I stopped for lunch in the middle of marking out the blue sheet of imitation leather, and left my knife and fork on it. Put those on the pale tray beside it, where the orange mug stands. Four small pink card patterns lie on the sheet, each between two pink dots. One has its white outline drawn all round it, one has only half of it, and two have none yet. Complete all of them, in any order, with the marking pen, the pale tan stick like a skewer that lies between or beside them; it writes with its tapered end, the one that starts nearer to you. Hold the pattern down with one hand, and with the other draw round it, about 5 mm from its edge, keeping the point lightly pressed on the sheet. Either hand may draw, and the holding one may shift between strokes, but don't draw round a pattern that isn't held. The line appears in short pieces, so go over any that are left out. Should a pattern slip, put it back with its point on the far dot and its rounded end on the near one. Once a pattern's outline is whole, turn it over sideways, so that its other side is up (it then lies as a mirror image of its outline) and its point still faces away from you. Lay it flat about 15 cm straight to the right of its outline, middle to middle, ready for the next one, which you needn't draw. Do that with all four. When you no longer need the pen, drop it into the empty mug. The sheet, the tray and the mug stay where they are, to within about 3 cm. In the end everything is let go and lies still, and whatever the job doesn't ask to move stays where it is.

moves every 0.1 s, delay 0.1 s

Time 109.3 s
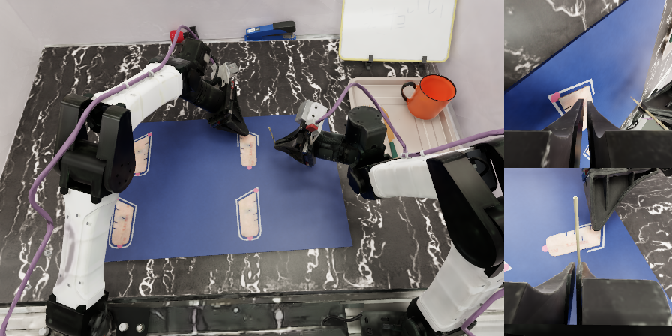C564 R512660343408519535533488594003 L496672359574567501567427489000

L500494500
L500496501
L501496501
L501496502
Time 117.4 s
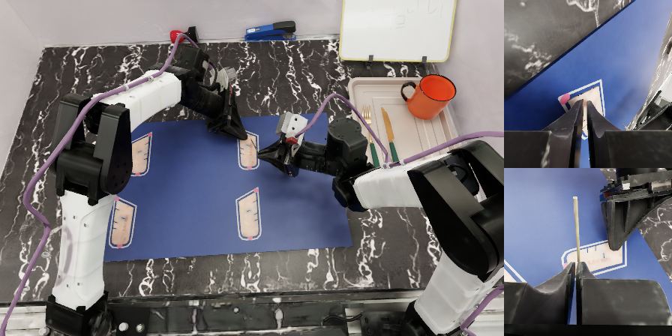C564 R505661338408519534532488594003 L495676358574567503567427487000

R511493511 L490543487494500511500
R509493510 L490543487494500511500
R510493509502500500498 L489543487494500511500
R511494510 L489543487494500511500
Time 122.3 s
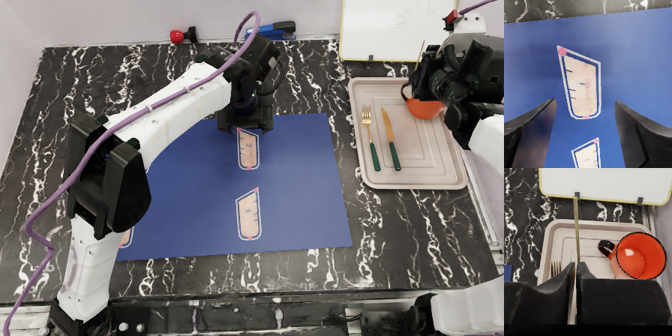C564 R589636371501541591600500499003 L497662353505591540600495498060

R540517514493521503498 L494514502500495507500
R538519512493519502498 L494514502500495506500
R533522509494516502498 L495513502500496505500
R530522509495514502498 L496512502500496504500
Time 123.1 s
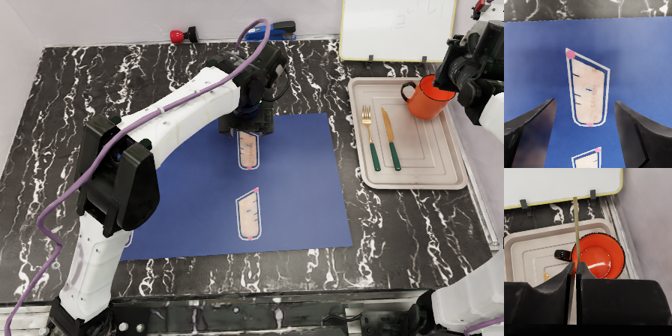C564 R606639377521547586597500476003 L495666354497592540600502503060

R515518506498508502498 L501497499
R514519506497507502498 L501497499
R514519506498507502498 L501497500
R514517507498507502498 L500497500
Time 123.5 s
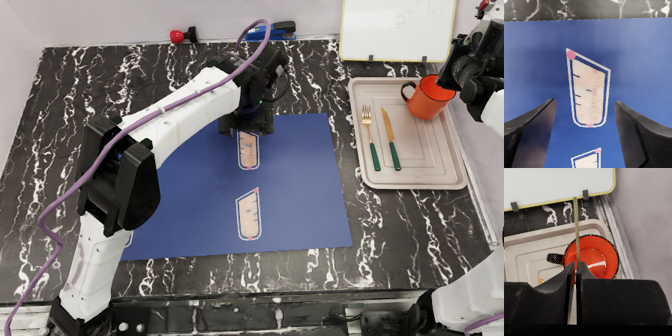C564 R608640377523548585596500474003 L495666354497592540600502503060

R511516505498506501498 L500497500
R509514505499505501498 L500497500
R507514504499505501498 L501498499
R506514504499505501498 L501497499
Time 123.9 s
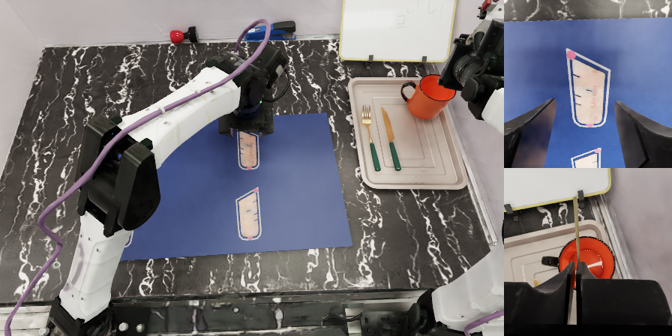C564 R609641378524548584596500472003 L495666354497592540600502503060

R506513504499505501498 L501498499
R506514504499504502498 L500498500
R505512504499504502498 L500498500
R503506503 L500498500
R502498503 L501498499
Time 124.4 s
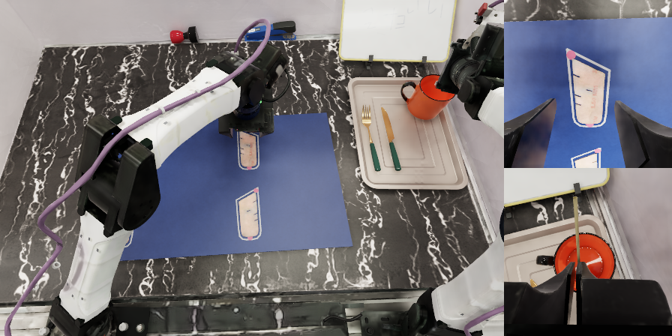C564 R611646378527551582595500469003 L495666354497592540600502503060

R501493503 L501498499
R501493502 L501498499
R500496501 L500498500
L500498500
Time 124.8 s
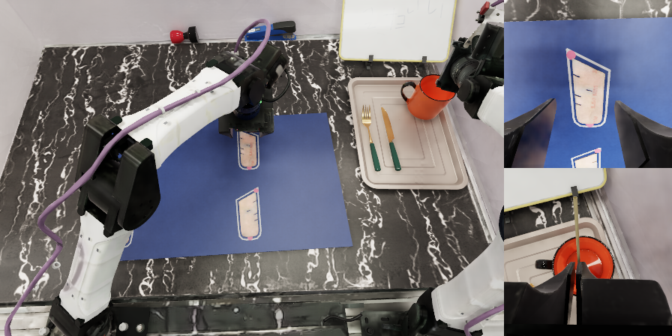C564 R611644379527550582595501468003 L495666354497592540600502503060

L501498500
L501498499
hold
R500506499 L501508499
R501513500 L502518499
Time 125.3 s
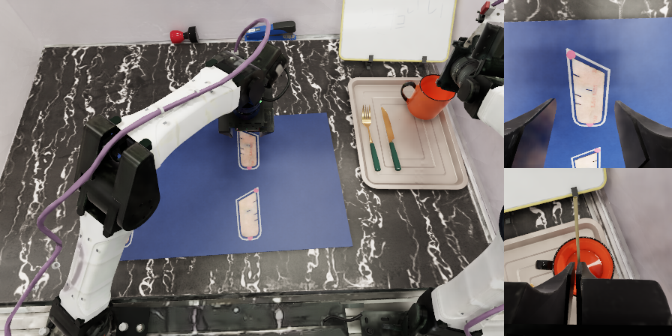C564 R611644379527549583595501468003 L495665354498591541600501503060

R502520500 L501525498499500501500
R502528498 L501526500
R501537496497499500498 L501522502
R501542495496499500498 L501521502
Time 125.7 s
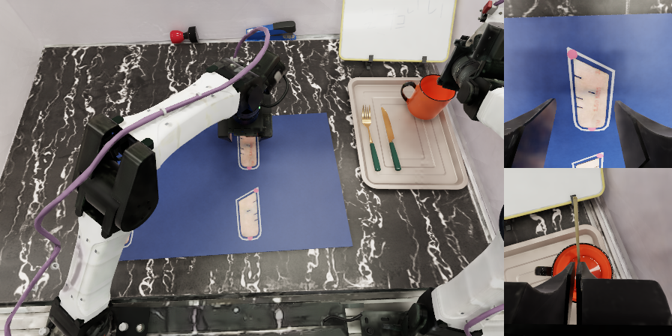C564 R612646380528546584595501467003 L494670353497592540600502503060

R500534496496498500498 L501520501
R499524497497498500498 L501518502
R498516497498498500516 L503518503
R497514496498498500516 L505518504501500500500
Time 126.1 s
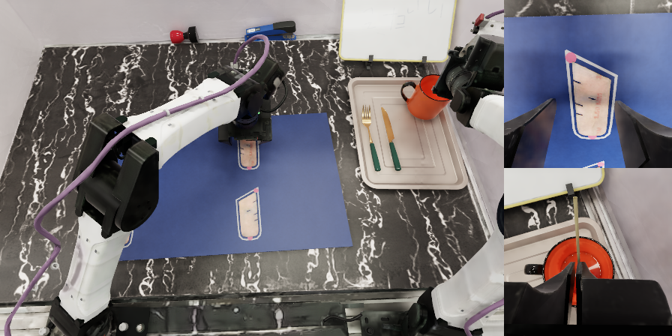C564 R613650380529547584594501467004 L494673353497592540600502503060

R497516495497498500518 L504521504
R497517494496498501506 L503525502
R497516494496498501500 L501528500
R498511497497498500500 L500530500
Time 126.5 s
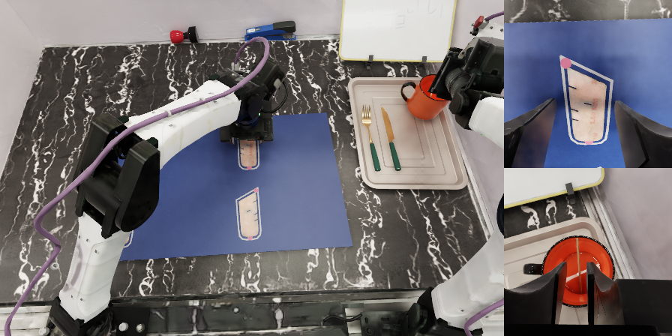C564 R613652379528547583594501467022 L495674354499591542600500503060

R498493494 L500530500
R497475492 L500530500
R497468491 L500528500
R497452489 L499524499498499502493
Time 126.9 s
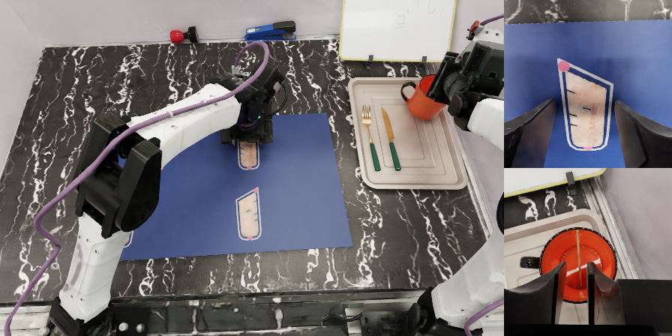C564 R612654377527552581595500468022 L496676354499590543600499503060

R497435491503500499500 L499519499498499502493
R497433493504500499500 L499518499498500502495
R484445489503498505505 L500515498497500502491
R470465482501495511505 L500513498497500502491
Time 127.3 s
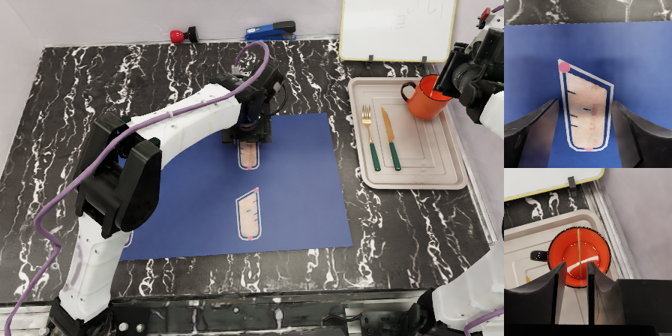C564 R611642376527550582595501469023 L495676354499590543600500503052

R466481480499494513500 L500512498497500502493
R460488477498493517505 L500512498497500502489
R453492475497492520505 L500512498497500502489
R454493477497492519500 L500512499497500502492
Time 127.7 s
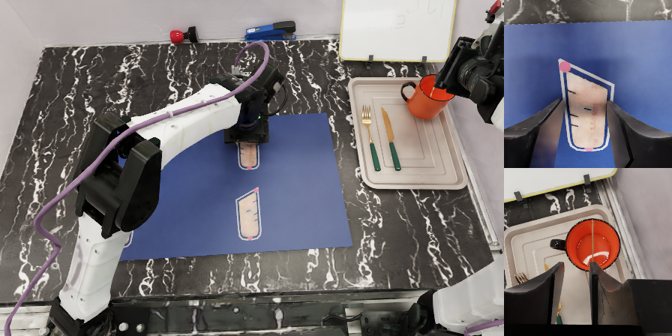C564 R604640370516555582596511474030 L495676354499590543600500503039

R450492477497491520506 L500512499497500502500
R449491476498491521505 L501511499
R453491477498492519500 L501511499
R451491476497492520505 L500498499498500501506
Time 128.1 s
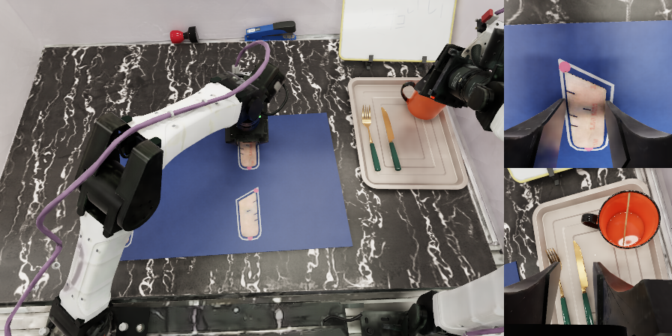C564 R593641365500559581595526481036 L495676354498591542600501503039

R449489476497492521505 L500486498
R454490478498492519500 L500481498
R452491475497492521506 L500473497500500497500
R450490474497491521505 L499470495500500494500
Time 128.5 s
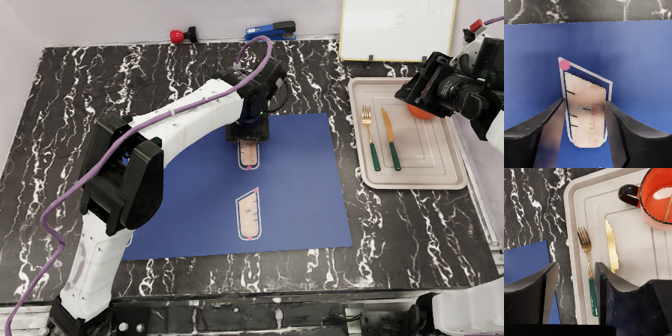C564 R582642360485560579591540487041 L496673354498591541600501503039

R454489477497492520500 L498472494500500493500
R451489476497491520505 L500468494501500487500
R450488475497491521505 L499464494503499482500
R455489476497492519500 L498466496503499481500
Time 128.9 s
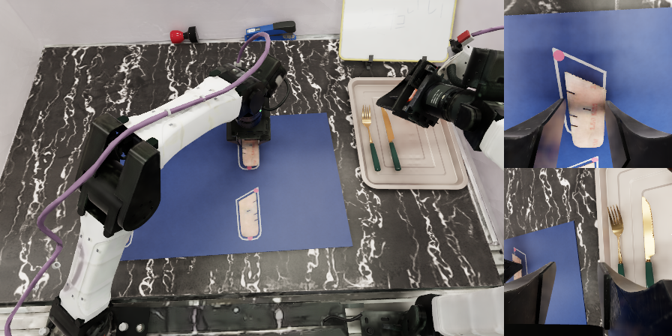C564 R569643353467559574582556491049 L497671350506593536600494501039

R453487477498492520506 L499465501505498478500
R452484478500491521505 L501466505506498475500
R456484480500492520500 L502471503505498477500
R454484479500491521505 L503469503505499476500
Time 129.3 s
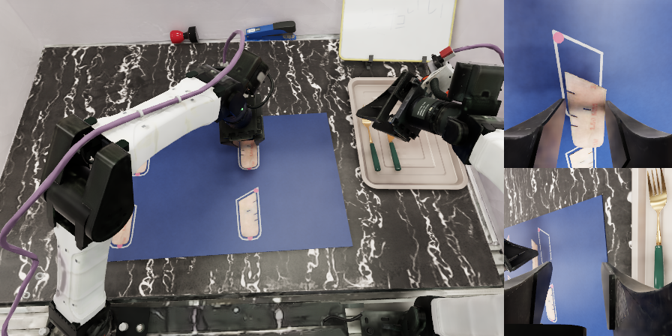C564 R558644347454556569573568494054 L496667348519591536598479503039

R452482480500491521505 L505467504506499475500
R457483481500492519500 L504469503506499477500
R454482480500491520506 L504467502506499476500
R454481480500491522505 L505465503507499474500
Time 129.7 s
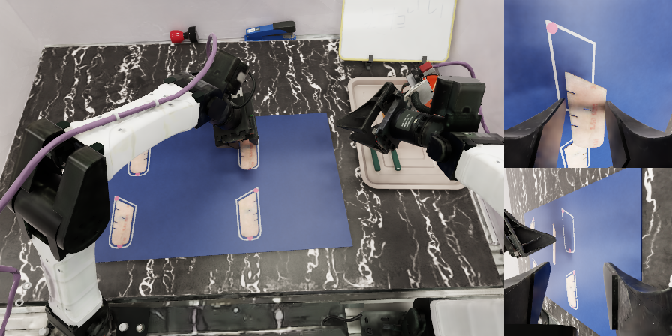C564 R546645341440548563560580497062 L496664347536586536592460504039

R459481482500492520500 L504468502506499476500
R456481481500491522505 L504466502506499474500
R454480482500490523505 L505464502507499472500
R462481485501492519500 L504467502507500476500
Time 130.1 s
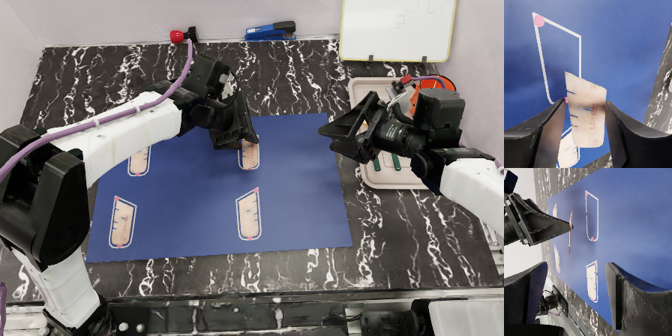C564 R534644336427538557545589499068 L497661345551578537582444506039

R460483486499491521500 L504465501507500474500
R458486488498490523500 L505462502508500472500
R454490490496488526500 L504462498507500469500
R452491490496487527500 L502461497507500468500
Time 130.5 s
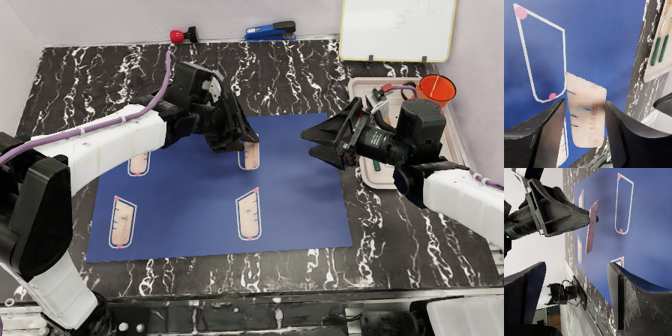C564 R523646333417525549528596498068 L497659343565566537569428508039

R466485495499491521500 L504462501508501474500
R470479497501492521500 L504461501509501474500
R473476498501492520500 L504461501509501475500
R473481498501491519500 L501464499509501476500
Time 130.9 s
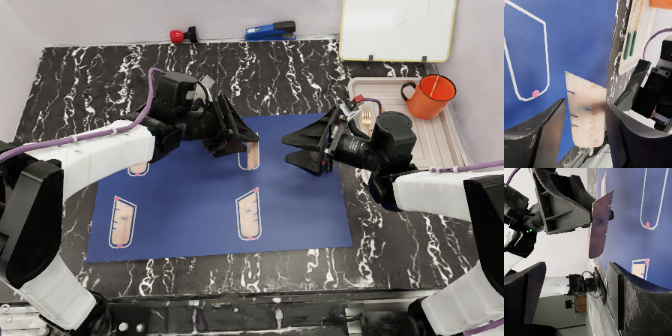C564 R514646332410511543510599497068 L498656342576552538553416509039

R479485497500493514500 L499463498508501474500
R487480499502496510500 L499461497509501471500
R492475502504498507500 L499463497509501476500
R494479502504498505500 L499465497509501477500
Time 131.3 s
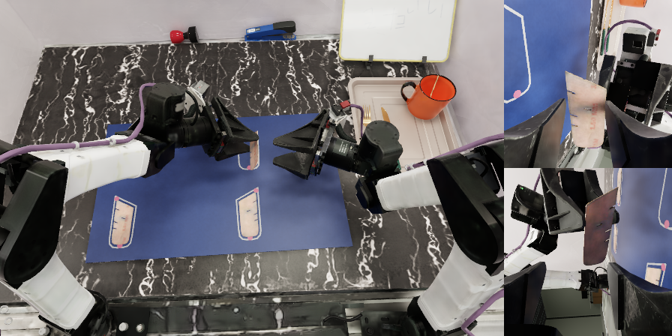C564 R511645331408504540503600496068 L499652340585536540535407509039

R494483502503498503500 L499466497509501477500
R494485502502498502500 L497471496508501478500
R495488502 L495477495506500478500
R496492500 L495478495506500478500
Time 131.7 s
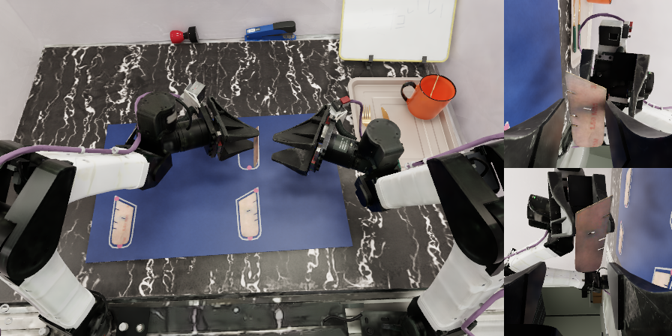C564 R510643332408502539501600498068 L500648340589521540520402507039

R499495499 L494477494506500478500
R500497499 L494478495507500483500
R500497500 L493478496507500488500
R500498500 L493480497507500493500
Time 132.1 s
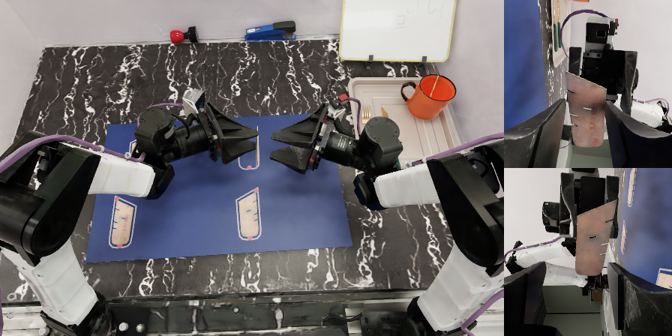C564 R510641332408501538500600498068 L501645339591507541504400507039

L493484497506500495500
L493489497505500497500
L493491497505500497500
L493492498504499498500
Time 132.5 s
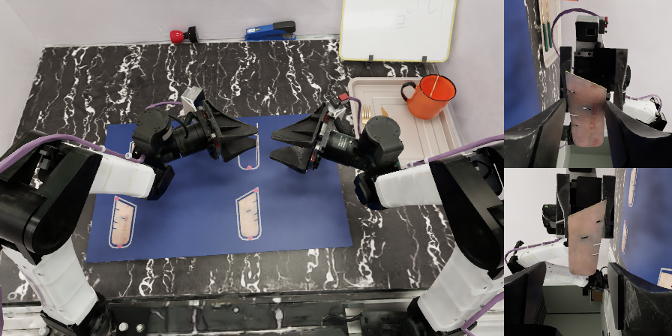C564 R510641332408501538500600497068 L500644339591504541502400505039

L495493499504499499500
L498494499
L499494499
L500495499
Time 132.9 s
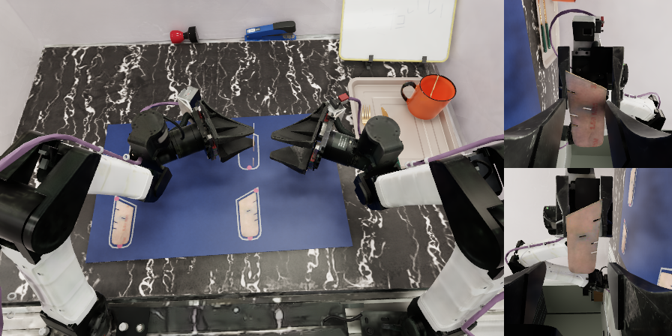C564 R510641332408502538500600497068 L499643338591502541501400503039

L500496499
L500496500
L500498500
hold
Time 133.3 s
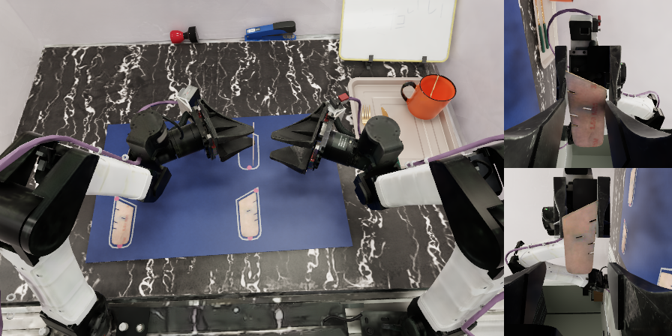C564 R510641332408502538500600497068 L499642338591501541500400502039

hold
hold
hold
R494500499
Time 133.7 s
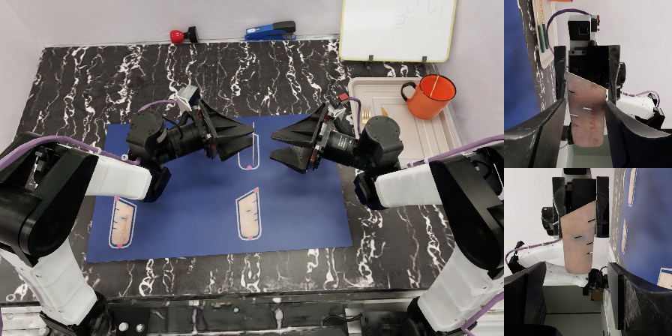C564 R510641332408502538500600497068 L499642338591501541501400501039

R488500498500499500500
R483500498500498499500
R483501499
R489504502
